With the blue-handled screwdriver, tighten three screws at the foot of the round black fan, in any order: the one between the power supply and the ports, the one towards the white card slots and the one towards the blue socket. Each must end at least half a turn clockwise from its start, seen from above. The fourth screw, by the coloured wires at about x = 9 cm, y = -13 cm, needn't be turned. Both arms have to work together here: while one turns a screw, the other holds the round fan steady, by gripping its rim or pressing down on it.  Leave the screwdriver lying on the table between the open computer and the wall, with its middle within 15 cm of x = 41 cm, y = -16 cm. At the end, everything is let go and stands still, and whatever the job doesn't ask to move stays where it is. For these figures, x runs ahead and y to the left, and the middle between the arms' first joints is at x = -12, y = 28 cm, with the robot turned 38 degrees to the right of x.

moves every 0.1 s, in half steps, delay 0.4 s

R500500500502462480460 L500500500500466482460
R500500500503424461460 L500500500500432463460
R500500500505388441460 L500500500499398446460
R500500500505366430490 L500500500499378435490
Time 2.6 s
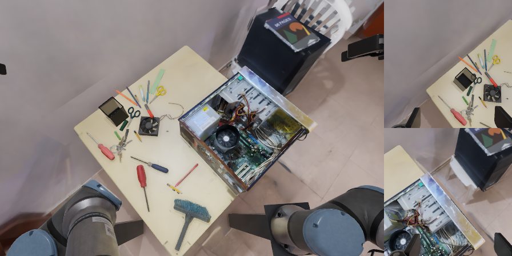C567 R601587334496588547600501506087 L394589323500588547600496506088

R500500500506354421471 L500500500499366428461
R500500500506348418486 L500500500500360426476
R500500500506344418494 L500500500499358425490
R500500500505342417494 L500498500500358423494
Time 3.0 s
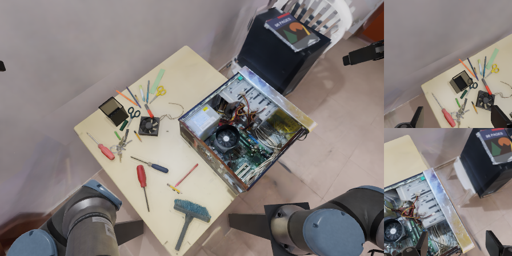C567 R601587334496588547594487531063 L394589323500588547594484529074

R500500500507340415500 L500498500500358423500
R500500500507338415500 L500498500500358423500
R500500500507336413500 L500498500500356423500
R498500501507334413500 L500498500500356423500
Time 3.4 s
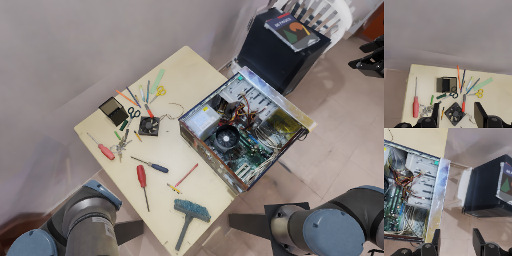C567 R601587334497588547551461577042 L394589323500588547555461574044

R498500501504370431500 L500500500500390442500
R498500501504406449500 L500500500500426460500
R498500501502440469500 L500500500499458477500
R498498501501468483500 L500500500499480490500
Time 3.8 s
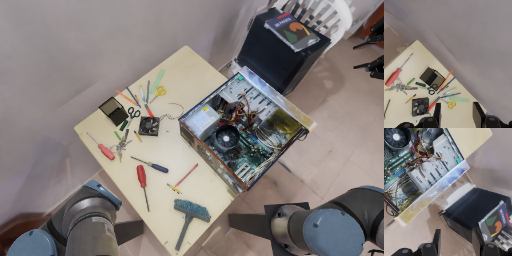C567 R602587333496588547483453587041 L394589323501588547491453588042

R500498500501484492500 L500500500499490496500
R500498500500494497500
hold
hold
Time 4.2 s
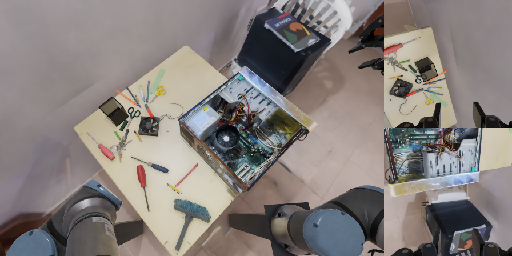C567 R602587333497588547438461569041 L394589323500588547451459577042

hold
hold
R491506508499496498500
R461520528496486495500
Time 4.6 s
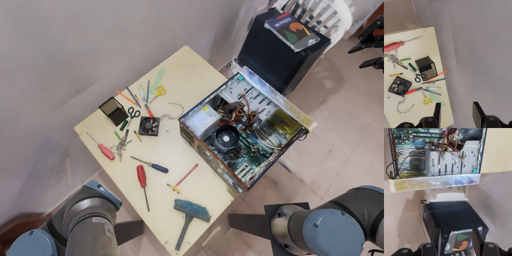C567 R601587333496588547434463565041 L394589323500588547447460575042

R412546557492468491500
R349576585490446485500
R283614604485422479500
R313600583487434482500
R265634580485418479500
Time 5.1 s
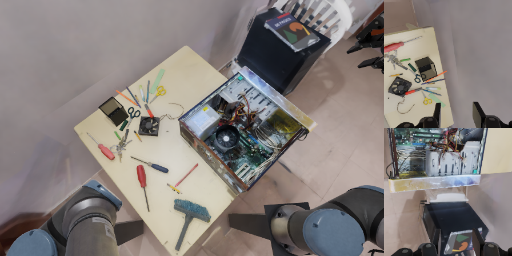C567 R600588335496589546432464564041 L394589323500588547448460575042

R321606553489438484500
R264646544486420480500
R315616527490438485500
R252664509487416479500
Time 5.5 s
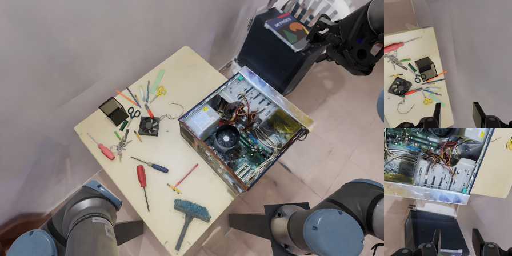C567 R580598346491591540416472546041 L394589323500588547448460575042

R307630499491436484500
R250682472487414479500
R307644471490432482500
R257696434487412479500
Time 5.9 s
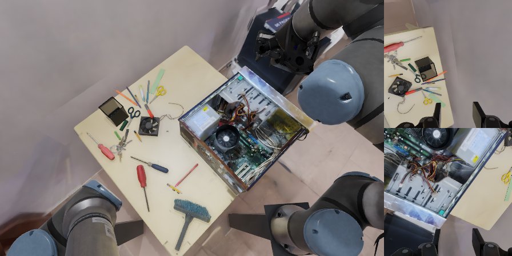C567 R555613352488594532404481521041 L394589323500588547448460575042

R314654443491430484500
R275704400487412479500
R331658416491432484500
R304704373489414481500
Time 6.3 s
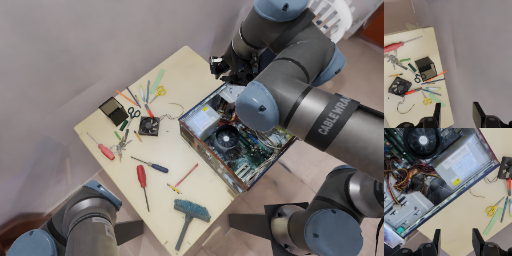C567 R528631351487596523401489490041 L394589323500588547448460575042

R355658395493434485500
R340698356490418482500
R383652384493438485500
R377684350491426484500
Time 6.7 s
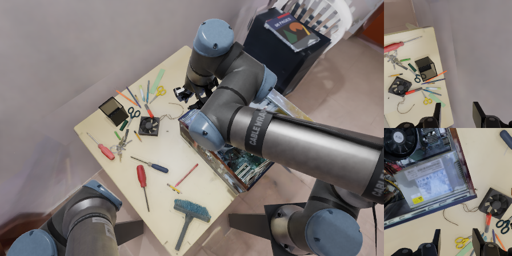C567 R503652342488598514409495459041 L394589323500588547448460575042

R413640383494444487500
R412662357493434485500
R421666349493434485500
R432662350493434485500
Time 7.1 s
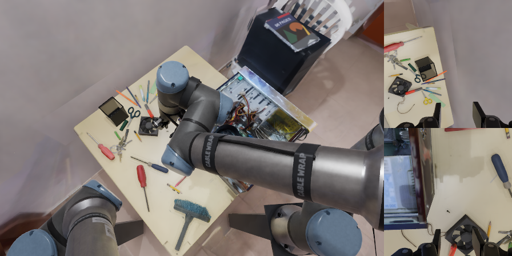C567 R485673328492599508425499434041 L394589323500588547448460575042

R450634374494446490500
R470594413496462493500
R486556446496478495500
R494530471497488497500
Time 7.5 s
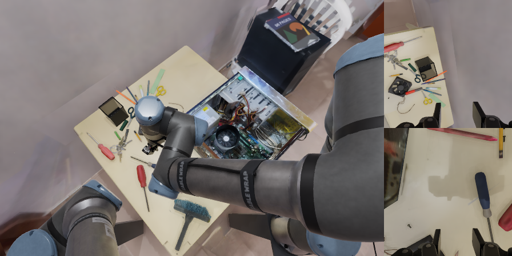C567 R473692311496600503445500416041 L394589323500588547448460575042

R497514484
R501508492
R499504496
hold
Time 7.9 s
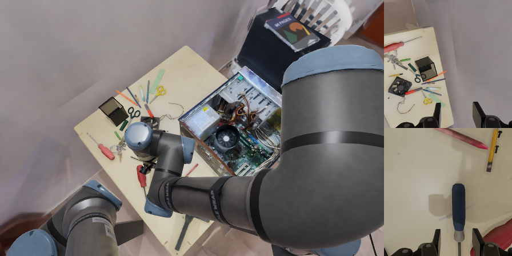C567 R469705300500600500461500408041 L394589323500588547448460575042

hold
hold
hold
hold
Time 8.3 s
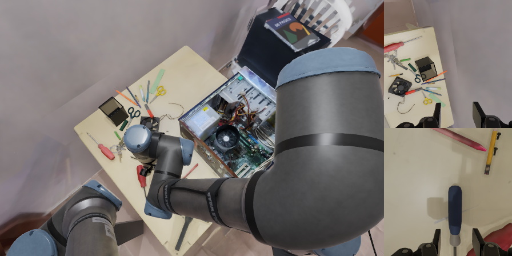C567 R469706298500600500463500407041 L394589323500588547448460575042

R502508499
R506526498
R509536498
R509532498
R507524499
R506514500
R504508499
R504504499
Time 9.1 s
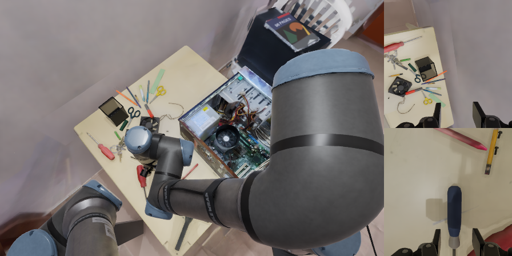C567 R469709298500600500463500407041 L394589323500588547448460575042

R503502500
hold
hold
hold
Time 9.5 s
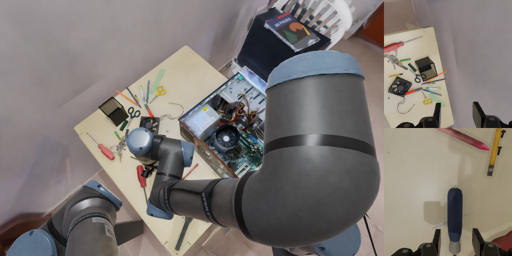C567 R469711298500600500463500407041 L394589323500588547448460575042

R500518500
R500552500
R500568500
R500560500
R500544500
R500526500
R500512500
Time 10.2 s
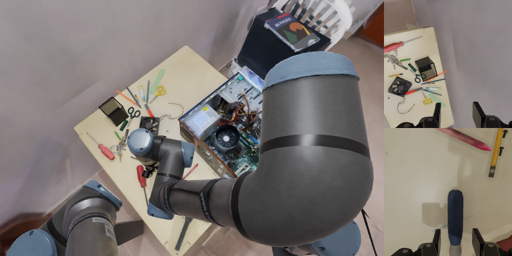C567 R469713298500600500463500407041 L394589323500588547448460575042

R500506500
hold
hold
hold
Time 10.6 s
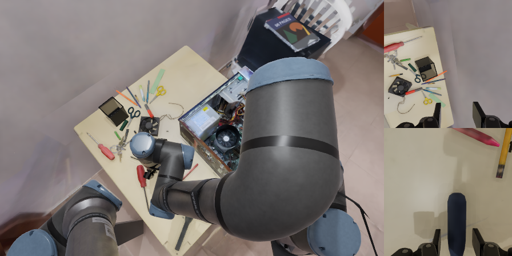C567 R470719298500600500463500407041 L394589323500588547448460575042

hold
hold
R500498500500500500460
R500498500500500500460
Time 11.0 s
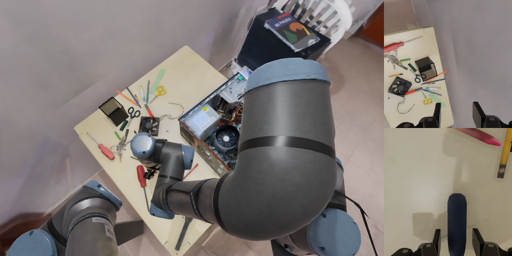C567 R470720298500600500463500407041 L394589323500588547448460575042

R500498500500500500460
hold
R500498500500500500475
R500500500500500500478
R498500501501500502478
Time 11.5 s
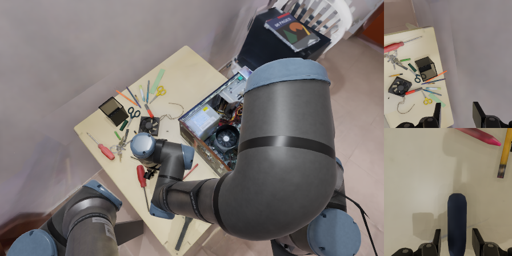C567 R470720298500600500463500407033 L394589323500588547448460575042

R498500501501500502478
hold
hold
hold
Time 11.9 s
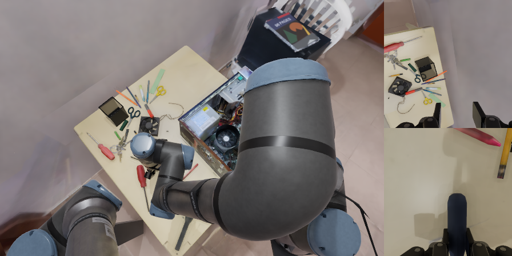C567 R470720298500600500463500407022 L394589323500588547448460575042

hold
hold
hold
hold
hold
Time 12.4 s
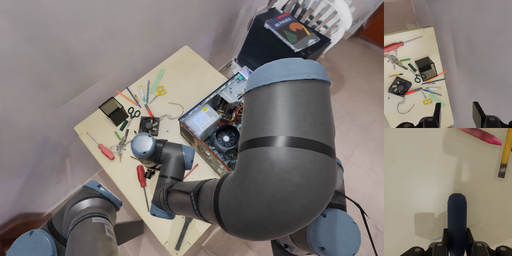C567 R470720298500600500463500407022 L394589323500588547448460575042

R497480500
R489430502
R484362503
R483294502
R493248501
R500292500
R511298498
R516340497
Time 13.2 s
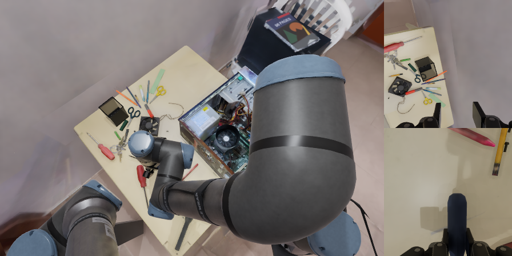C567 R469713298500600500463500407022 L394589323500588547448460575042

R513386497
R509428498
R506460498
R503480500
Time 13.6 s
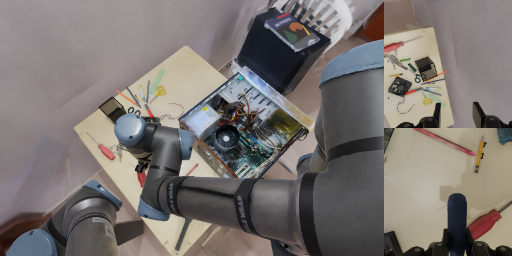C567 R468686298500600500463500407022 L394589323500588547448460575042

R500490500
R500494500
hold
hold
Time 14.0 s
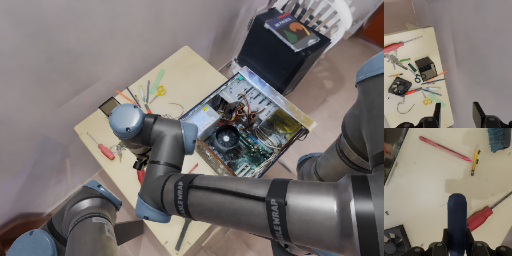C567 R469676298500600500463500407022 L394589323500588547448460575042

hold
hold
hold
R508500506499504498490
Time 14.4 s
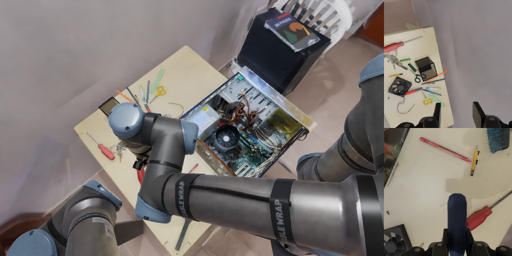C567 R470675298500600500463500407022 L394589323500588547448460575042

R529496522493516498490
R566490546486536496490
R609480570478560495490
R656470590469584495490
R698460599461606494490
R732448599454626492490
R687458574461602494490
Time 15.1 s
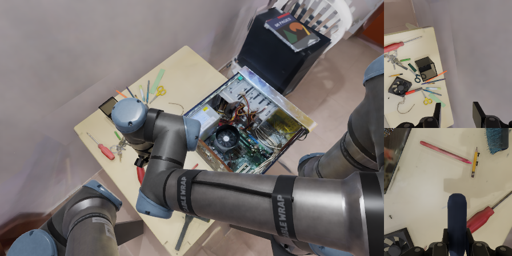C567 R473674300500600498458498409022 L394589323500588547448460575042

R701450562457612492490
R712442548451624495490
R734430537444640496490
R744418523436654496490
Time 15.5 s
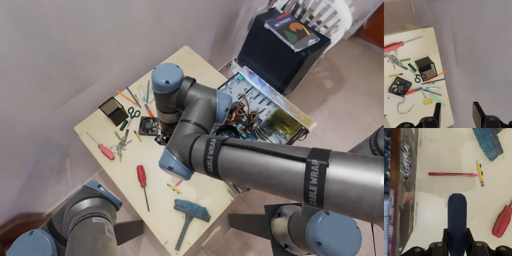C567 R494669312499599483425488435022 L394589323500588547448460575042

R689434512451620498490
R679430500448622500490
R667428489446620501490
R663424482443622504490
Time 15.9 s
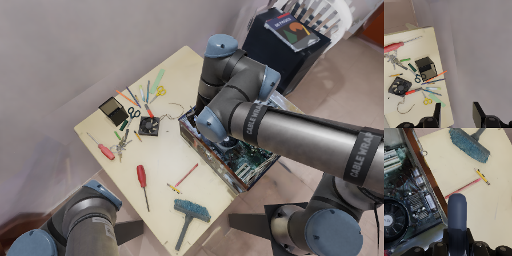C567 R519663319488594467403481482022 L394589323500588547448460575042

R652424478443620507490
R632430476448610507490
R608440479456592506490
R578456483466568506490
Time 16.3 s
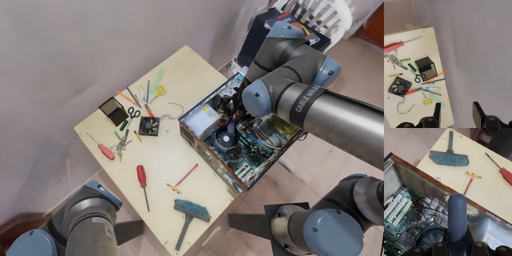C567 R542654320468585458409484538022 L394589323500588547448460575042

R551472488477544504490
R528484492487526503490
R515492495493512501490
R507498496496506501490
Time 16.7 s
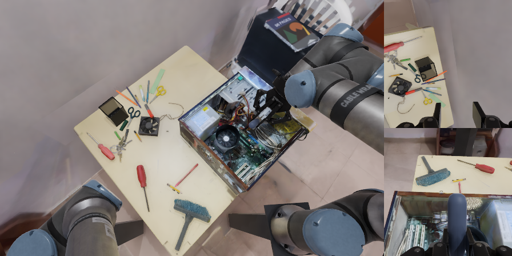C567 R559645317446575461437495577022 L394589323500588547448460575042

R503500497
hold
hold
hold
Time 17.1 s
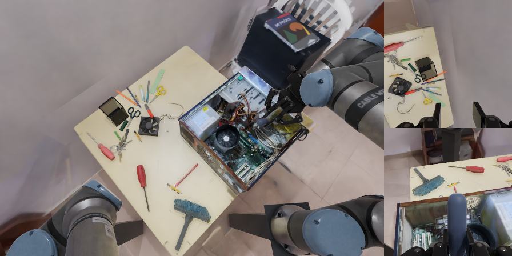C567 R563642316440571464448500585022 L394589323500588547448460575042

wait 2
L503500503
L510502515502502499500
L522506531502502496500
L539512551503502495500
L558518571503504492500
L585526590504504489500
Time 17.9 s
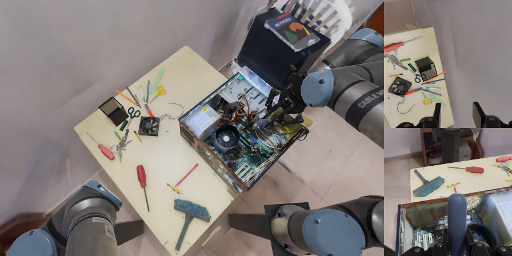C567 R564642316439571464449500586022 L394589323500588547448460575042

L612532607505504485500
L645540618507506484500
L682548623507506481500
L722556621506508476500
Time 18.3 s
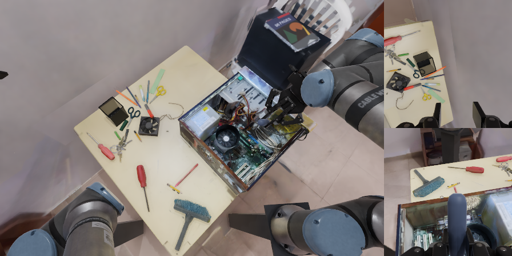C567 R564642316439571464449500586022 L398590328502588548448460575042

L682546589504506480500
L712550579505506478500
L743556563505508475500
L699546545503506479500
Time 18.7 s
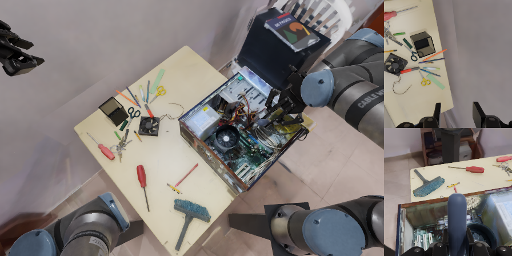C567 R564642316439571464449500586022 L414594342509586550447462576042

L739554530503508476500
L773562509501508473500
L724550500499506477500
L759560476498508473500
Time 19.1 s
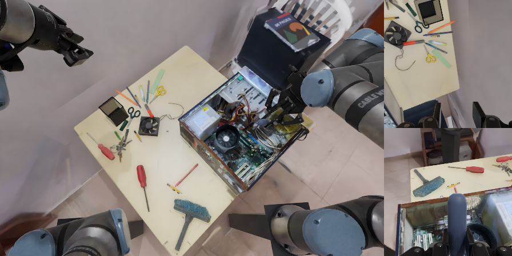C567 R564642316440571464449500586022 L439600353518584551446465576042

L782566448495508470500
L728554450496508477500
L752560422495508473500
L762564394491510471500
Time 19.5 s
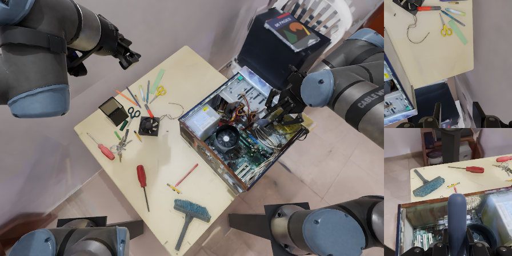C567 R564642316440571464449500586022 L468606355528581551445470578042

L709552408493508477500
L719556384491508474500
L716558362488510474500
L669546387490508479500
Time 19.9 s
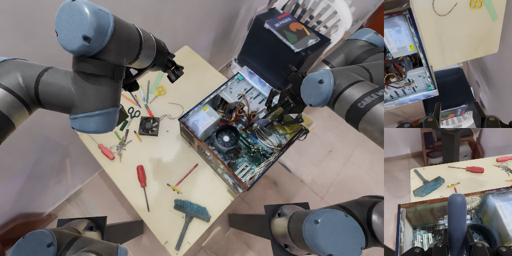C567 R564642316440571464449500586022 L498613350539578549444477580042

L669546371489508478500
L657546366489508481500
L645544362489508481500
L626540374489508484500
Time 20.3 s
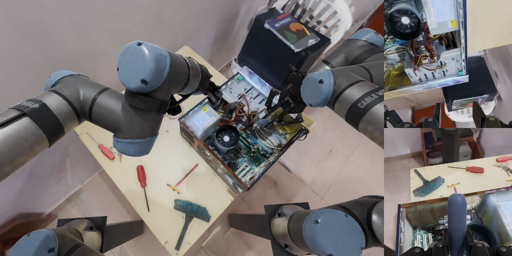C567 R564642316439571464449500586022 L525620337549575545445486583042

L594530398491506487500
L561520432495504491500
L534512460496502495500
L519508479
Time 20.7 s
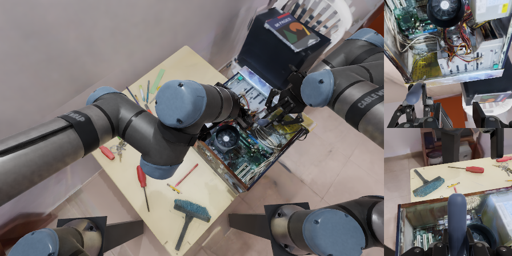C567 R564642316439571464449500586022 L545625321557572539448495585042

L509504489
L503502495
hold
hold
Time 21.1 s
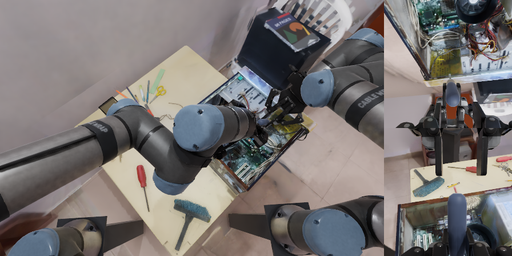C567 R564642316439571464449500586022 L554628312560571536449499586042

hold
hold
L516518513
L548556535
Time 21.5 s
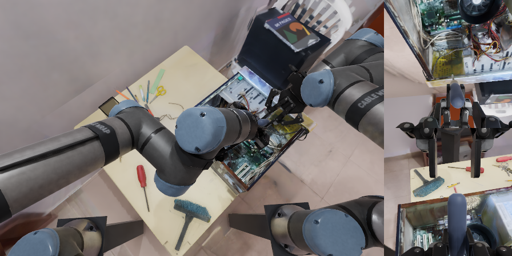C567 R564642316439571464449500586022 L554629311561571536449500586042

L565576545
L557568538
L542550527
L523530515
L512514508
L505506503
L503502503
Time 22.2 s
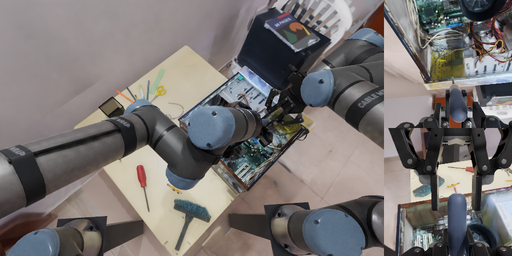C567 R564642316439571464449500586022 L560636315561571536449500586042

hold
hold
hold
hold
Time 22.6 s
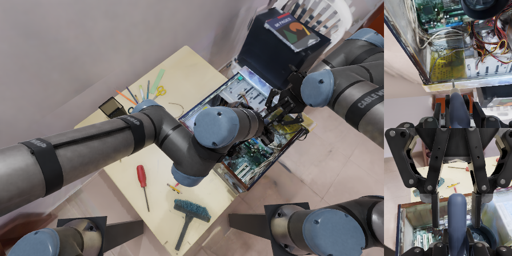C567 R564642316439571464449500586022 L562638316561571536449500586042

L499500498500500500460
L499500498500500500460
L499500498500500500460
hold
L499500498500500500465
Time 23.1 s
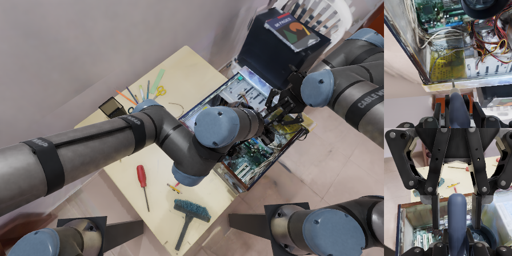C567 R564642316439571464449500586022 L563638316561571536449500586042

L499500498500500500478
L499500498500500500478
L500500500500500500478
hold
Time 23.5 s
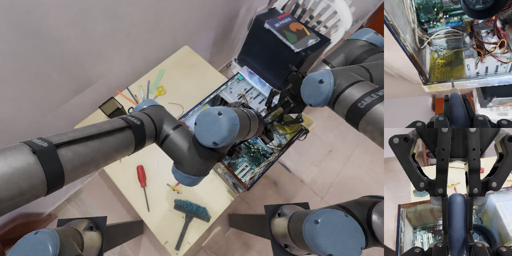C567 R564642316439571464449500586022 L562638316561571536449500586023

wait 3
R503500500502500499520
R503500500502500499520
R503500500502500499520
R500500500502500499520
R500500500500500500512
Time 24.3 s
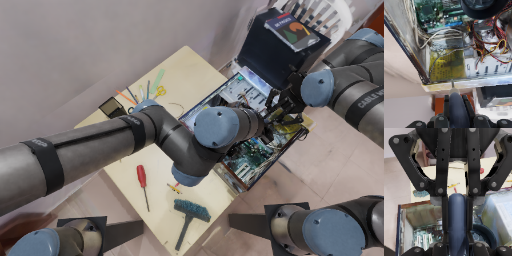C567 R563642316439571464449500586022 L562638316561571536449500586023

hold
hold
hold
hold
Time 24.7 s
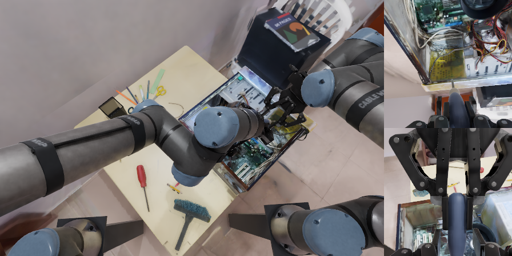C567 R564642316440571464449500586042 L562638316561571536449500586023

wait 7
L499500498500498500490
L499502498494494500490
L496504495487488500490
L492506494477478501490
L488508489469470503490
L484508485459460504490
L479508481453452506490
L474508475448444507490
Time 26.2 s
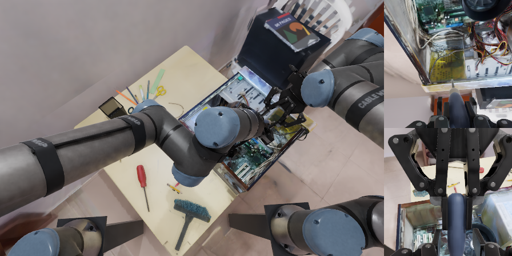C567 R564642316440571464449500586042 L562639316560572536447502585023

L467506470445436510490
L460502466444430511490
L453500461445424513490
L447494456448420516490
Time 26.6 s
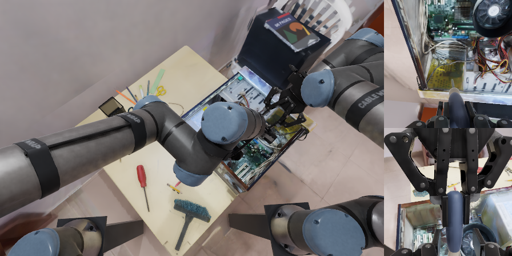C567 R564642316440571464449500586042 L561640314553578532435514575023

L443490452450418519490
L437486448453418519490
L436482447457418521490
L433478447461422523490
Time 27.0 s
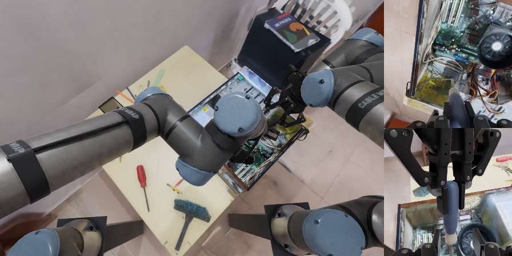C567 R564642316440571464449500586042 L556641310541587526416525549023

L433476447467426523490
L436474450473432523490
L440474454479438521490
L446474459484446519490
